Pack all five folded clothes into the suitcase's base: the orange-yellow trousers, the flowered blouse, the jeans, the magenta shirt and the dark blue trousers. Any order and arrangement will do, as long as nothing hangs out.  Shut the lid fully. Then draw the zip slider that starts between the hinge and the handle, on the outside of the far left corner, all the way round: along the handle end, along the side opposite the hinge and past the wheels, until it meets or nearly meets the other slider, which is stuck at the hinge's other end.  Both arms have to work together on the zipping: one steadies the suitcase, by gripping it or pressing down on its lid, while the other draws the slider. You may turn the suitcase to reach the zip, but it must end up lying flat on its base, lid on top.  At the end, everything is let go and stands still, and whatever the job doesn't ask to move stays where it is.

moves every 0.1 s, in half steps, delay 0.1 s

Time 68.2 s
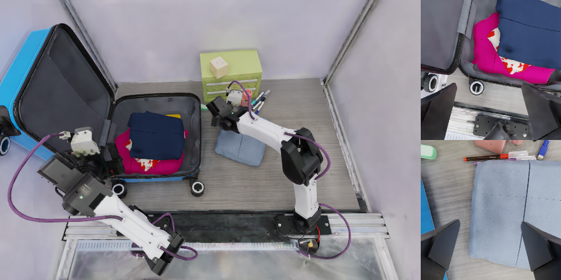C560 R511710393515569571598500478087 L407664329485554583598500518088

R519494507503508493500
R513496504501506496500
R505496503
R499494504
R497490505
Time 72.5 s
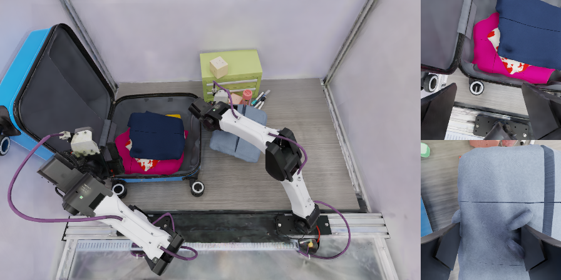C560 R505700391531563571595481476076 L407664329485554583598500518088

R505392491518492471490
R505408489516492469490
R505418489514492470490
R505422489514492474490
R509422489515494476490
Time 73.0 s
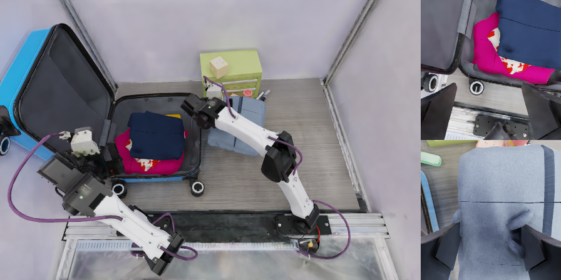C560 R501693389532558575594474480076 L407664329485554583598500518088

R511424492515496478490
R511424494515496480490
R511428494515496480490
R511430492515496480490
R509430493515496480490
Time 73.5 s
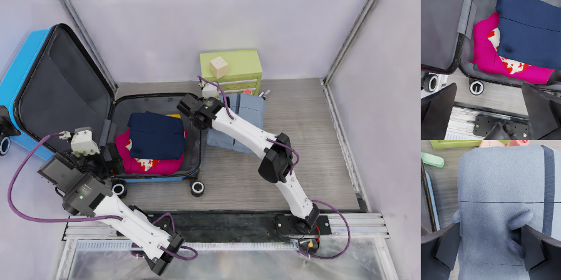C560 R500689389532556577594472481076 L407664329485554583598500518088

R511434494514498482490
R516438496514498484490
R520444495512500484490
R522446495512500484490
R520446497512500486490
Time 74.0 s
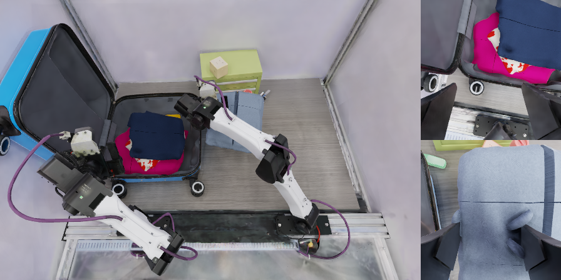C560 R499688388533555577594470482076 L407664329485554583598500518088

R518446497512500486490
R516448500512500488490
R514460498511500490490
R512476498507500493490
R510486499
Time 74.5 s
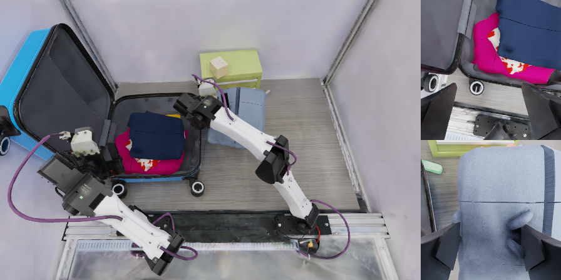C560 R500682388535549580592466481076 L407664329485554583598500518088

R508490499
R506492499
R504492499
R502488500503500506490
R500486500503500506490
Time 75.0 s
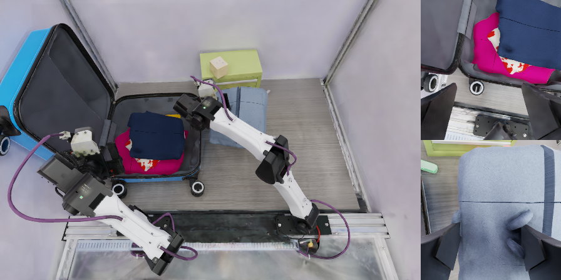C560 R501683388536548580591463481076 L407664329485554583598500518088

R498488502503502506490
R498494502
R496498503
R498502502
R498506502
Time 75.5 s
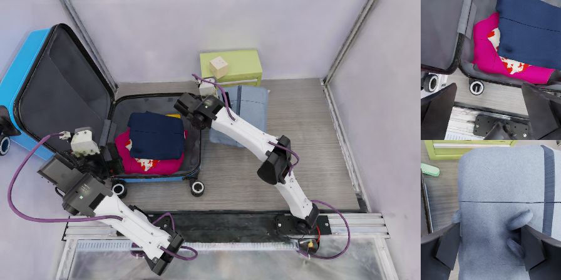C560 R501680388535548581592466480076 L407664329485554583598500518088

R498510500
R498512500
R498514500
R498516502
R496518503
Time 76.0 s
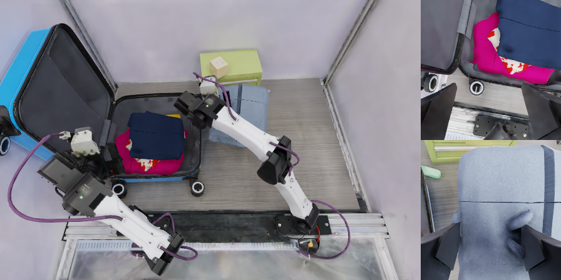C560 R501679388535548581592467479076 L407664329485554583598500518088

R481506497499484496490 L493472511506496501460
R464492491499470496490 L487444522510494503460
R464484489502468498490 L485442522511492505460
R453454484505464507490 L476434528512490502460
R447436483506462517490 L468436529512484500460
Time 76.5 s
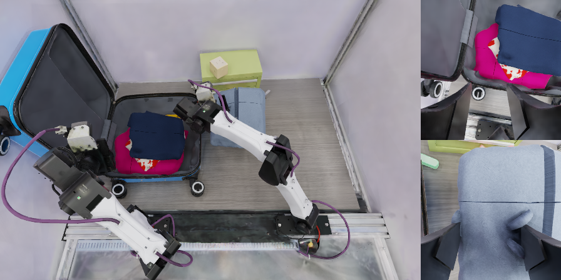C560 R499685387532547582591459489076 L407657332484548586599502517030

R445438480506460517490 L464420533516482502471
R451450483504464516490 L470434531514486502492
R445464482502462514490 L470432529514484502500
R437470481502460512490 L468428529514482502500
R430472478500456512490 L464414533517482504500
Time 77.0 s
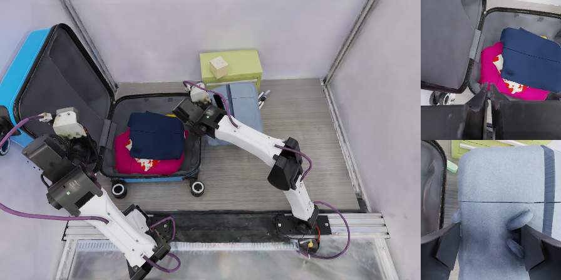C560 R492681385516546587592460504076 L403642338478540589597502523000

R438466478502460514490 L468430531515484504500
R436460479503460518490 L466432529514482502500
R434456479504458518490 L468430529516482502500
R428454478505454520490 L466412533521482503500
R434456479505460520490 L469428527517484504500
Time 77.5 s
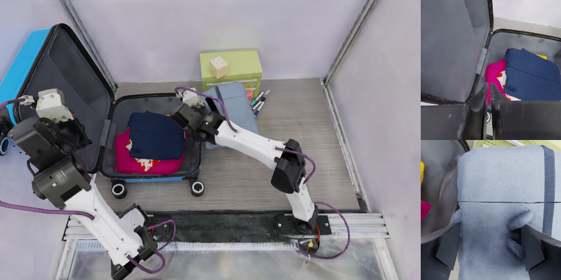C560 R485682382503547588590460519076 L399629343473532591596503527000

R430456476505458520490 L470428529517484504500
R428454476505456520490 L470426529517484504500
R423454472505452520490 L468412533521484503500
R432450475505458520490 L469428527519484503500
R430446474505456522490 L467430527518484501500
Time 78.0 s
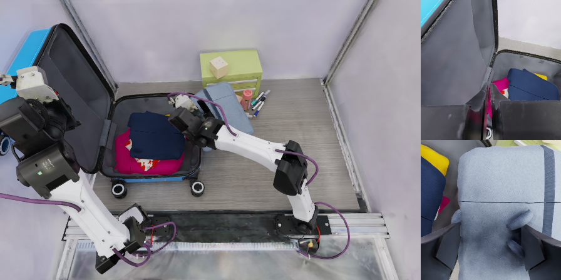C560 R477684379489549586585460534076 L395615349468522592595502532000

R426442474507456523490 L469428527516484502500
R421444471507452523490 L466410531521482503500
R428442474507456523490 L475428522519484503500
R423440470508454525490 L454454519512480498500
R419436469508450525490 L430472520507474495500
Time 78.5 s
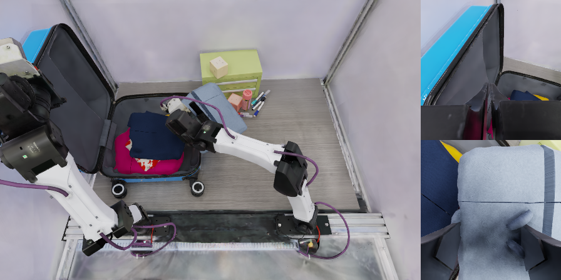C560 R470685377475550583578460548076 L390603356463513592593502537000

R415436468508448525490 L421456515510470499500
R408434465508444525490 L408478507505466495500
R406434463508444527490 L405502501501466494500
R402434461508442527490 L400522494497466490500
R417434467508452527490 L430516494499474492500
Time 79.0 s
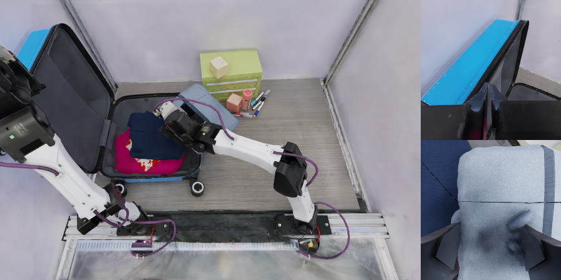C560 R462685373459552575568462563076 L374599358448511585585500552000

R404434465510446527490 L437522499499478492500
R391434461510440529490 L437526499497478494500
R375432457510430529490 L451528495497480494500
R360432453508424531490 L465532497495484491500
R354434450508420531490 L482532499493490491500
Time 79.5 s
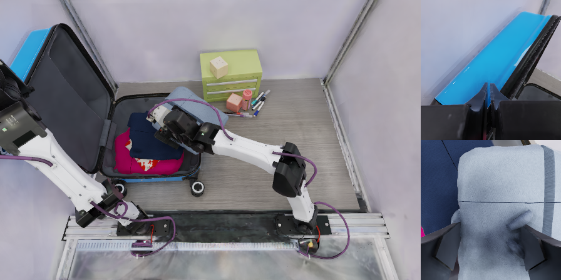C560 R453684369443553563552464578076 L364605358441518579580499560000

R357436445508420531490 L491530495493492491500
R362436441510418529490 L490538497490494487500
R366434438510418529490 L488546500488494486500
R380446438504422528490 L488540500488494488500
R393462440500426528490 L490534499490494489500
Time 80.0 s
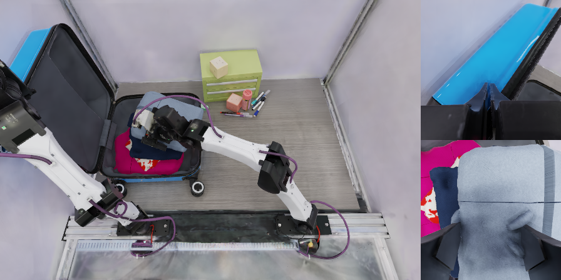C560 R433685365422551537523468592076 L364607358441520578580499560000

R424490450488442526490 L490534499490492489500
R450506463481456523490 L490534497490492489500
R466506476479468523490 L490534497490494489500
R471490484481476525490 L492534499490494489500
R475494491479480525490 L492534499490494489500
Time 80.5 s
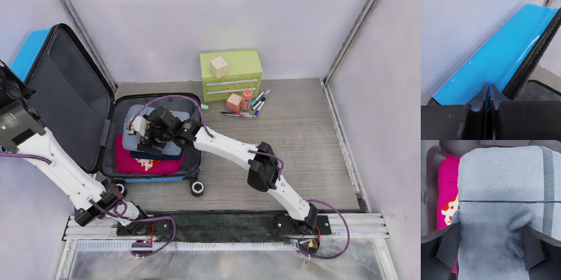C560 R429692361418554522511478597076 L364607358441520578580498560000

R473498492477482525490 L492534499491494491500
R470504490475482526490 L494532499491496491500
R470506488477482525490 L494532499491496491500
R470506486477480525490 L496530499491498491500
R471508484479480523490 L498528500491498493500
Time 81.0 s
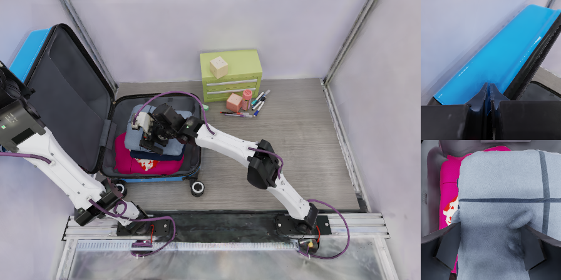C560 R430694363417553518513488598076 L363607358440520577578497562000

R471508482479480521490 L498526500491500493500
R473512482479480521490 L498526500491500493500
R473514480480480519490 L498526500493500495500
R475510479482480519490 L500522500493500495500
R475508477486480518490 L500522500493500495500
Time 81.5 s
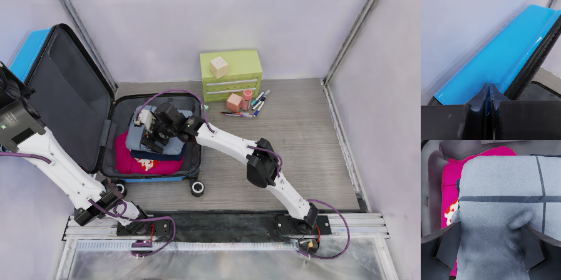C560 R429696364416551516514494599076 L363607358439520577578497562000

R475508477488480516490 L498522500491500493500
R476508475488480516490 L502522498493500493500
R477508477488478516490 L504520497493500495500
R477508477488478516490 L503518495493500495500
R478506475490480514490 L498524500491500493500
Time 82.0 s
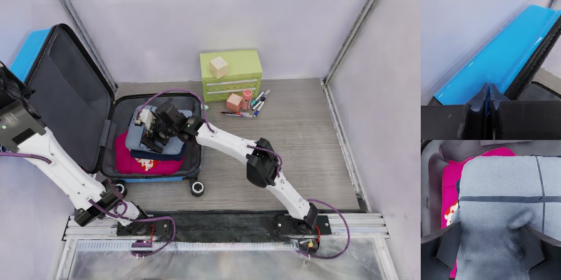C560 R428696364414549514514496599071 L363607358439520577578497563000

R480506475491480511490 L498524500493500493500
R486504472491484507460 L502522498493502495500
R492502475492486503460 L503518495493502495500
R497504476494488501460 L500522500493502493500
R499504482494492499460 L500522500493502493500
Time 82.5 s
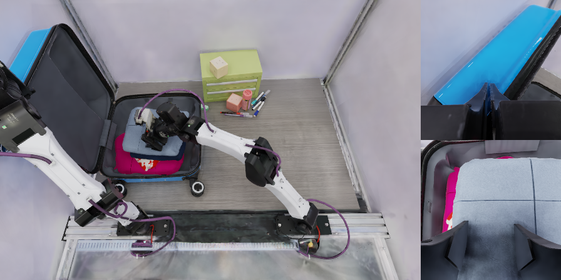C560 R427696363411545509509498600058 L363607358439520577578497563000

R502504484496494499490 L502520498493502495500
R502504488 L502520498493502495500
R503504492 L502522498493502493500
R503504493 L500524500491502493500
R503504493 L500524500491502493500
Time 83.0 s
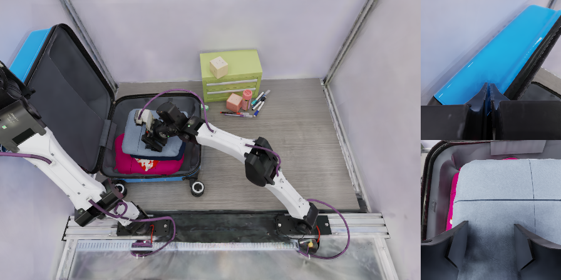C560 R426696362411544506507499600058 L363607358439520577578497563000

R503504495 L502522498493502493500
R503504495 L503518495493500495500
R503502495 L503518495493502495500
R503502495 L502522498493502495500
R504502497 L502522498493502493500
R504502497 L500522500493502493500
R504502497 L500522500493502493500
R504502497 L502522500493502493500
R502502498 L504520497493502495500
L502522498493502495500
L502522498493502493500
L500524500491502493500
L500524500491502493500
L502520498493502495500
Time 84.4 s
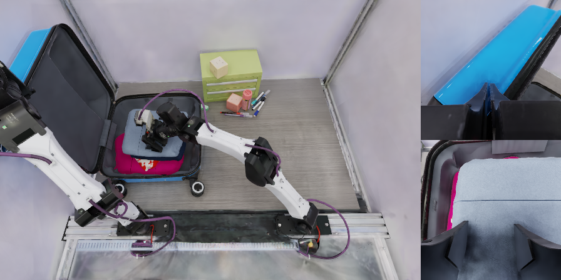C560 R427697362411545506506500600058 L363607358439520577578497563000

L503518495493502495500
L504520497493502495500
L500524500491502493500
L500522500493502493500
R500498500500500500531 L499554506484504484500
R500496500500500500531 L501580510477506477500
R500496500500500500529 L501580510475506477500
R502474512 L516578512477510477500
R503452518502506502500 L526576514478516475500
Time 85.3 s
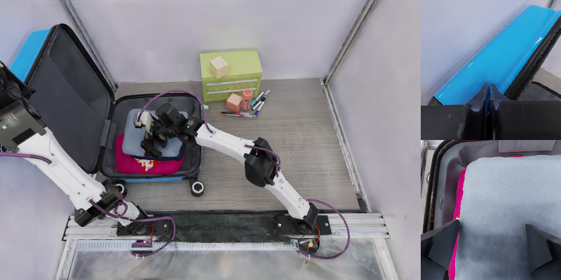C560 R427697359411546503504502600088 L363607358439520577578497563000

R500430516505506507500 L536574513476518473500
R493414521510504515500 L546572512476520473500
R507404521514510526500 L556572510474522473500
R521386523517516538500 L566574511474524473500
R521392523519518538500 L566574511474524473500
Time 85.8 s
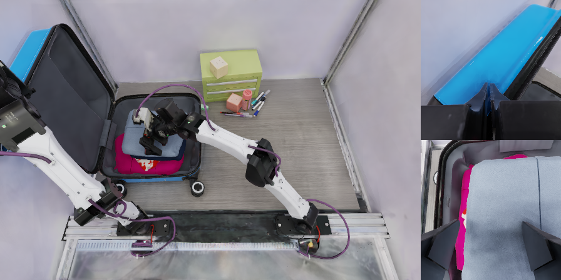C560 R430694358413550504506504600088 L364607358439521576578498563000

R519348532523522549500 L576570507476528475500
R498344541525518551500 L570572508476526475500
R502336546528522557500 L578568507479530477500
R498356545527518549500 L568570511477528477500
R502364544525518547500 L564570509477526477500
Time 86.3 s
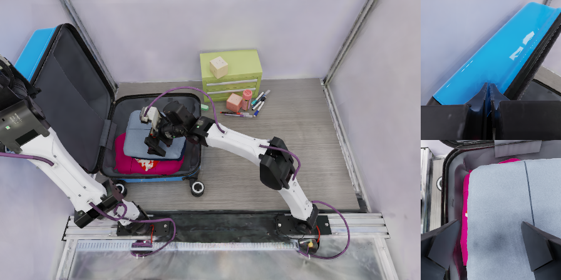C560 R434686357409541512514503599088 L369607359441521578580499561000

R493344553527520551460 L570566506477528477500
R495356549525518547460 L565560501479526479500
R492338556528522553460 L575556500479528481500
R497350547525518547460 L565560501477524481500
R500360542524516543460 L559560500477522481500
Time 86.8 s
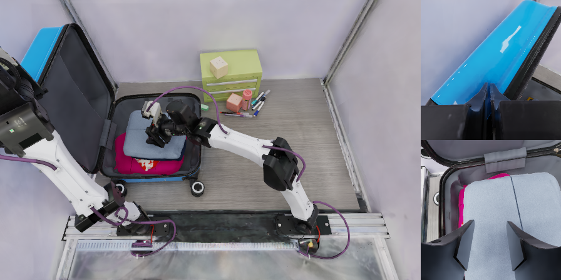C560 R432679361407530520521501598030 L374606359445521581583499556000

R502358542524516543470 L553560501477522481500
R499336549527520549491 L560556498479522483500
R500342546527518547500 L558556498479522483500
R502348540526516543500 L554556496479522483500
R503358534524512539500 L540554498479518483500
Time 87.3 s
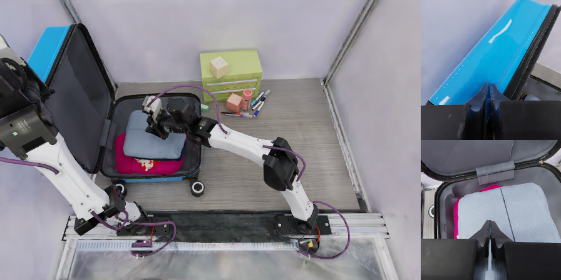C560 R431674364406524526527500596000 L379606359449522583585499552000

R500338542527516547500 L552548495480520487500
R499342538527514545500 L550550495480520485500
R501350536526514543500 L548552495480520485500
R499354538524514543500 L548548493480520487500
R496344545525520549500 L563544491480524487500
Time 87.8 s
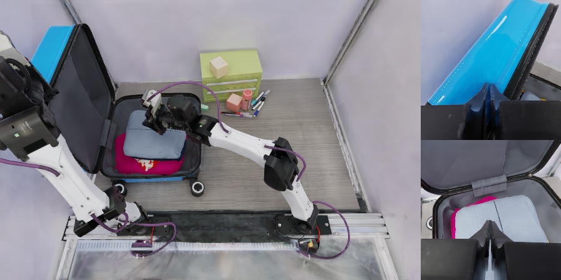C560 R431667366406517530530499595000 L381607359451522584586499551000

R496348543525518547500 L561544491480524487500
R491338550528522553500 L571540490482526488500
R489360548525522549500 L565538489482524490500
R485358555523524551500 L579540487485528492500
R485354553524526555500 L583544488485530494500
